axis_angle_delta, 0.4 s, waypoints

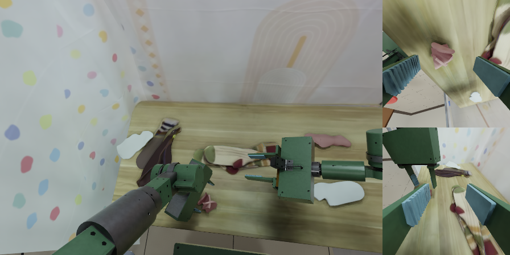R 410 -60 186, 11 88 -47, 99 -12 0, 55. L 333 77 86, 4 -24 -97, 91 -38 13, 86. Camera 221 16 817, 42 15 -89, 11 -99 -12

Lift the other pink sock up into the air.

right position: 0.0 0.0 0.0; rotation: 0.67 0.55 0.50 0.4; gripper: 5.5
left position: -0.6 -0.3 -0.1; rotation: -0.11 -0.41 0.90 3.2; gripper: 8.6
